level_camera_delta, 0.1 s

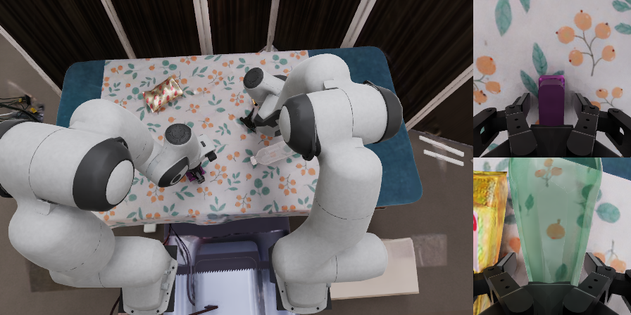R 169 1053 599, 38 91 16, 40 0 -92, 85. L -158 1048 348, 0 100 1, 53 1 -85, 56. Camera 1077, 0 93 36, 100 1 0

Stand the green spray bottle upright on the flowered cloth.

R500497498 L499501499500500500501
